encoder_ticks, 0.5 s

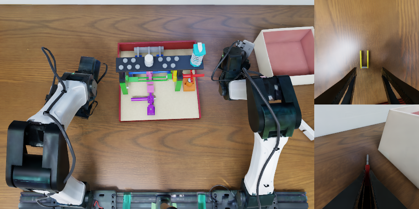R joints 6 128 61 34 28 18, 524 -284 14, 77 -41 -50, -47 -89 1, 9. L joints -6 99 59 -46 -22 -86, 307 289 53, 9 38 -92, 99 -15 3, 52. Camera 24 27 900, 32 0 -95, 0 -100 0
2115,3510,2740,2432,2369,2258,9,1978,3176,2719,1521,1795,1071,52

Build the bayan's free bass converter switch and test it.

2115,3510,2740,2432,2369,2258,0,2004,3212,2678,1584,1799,1095,53
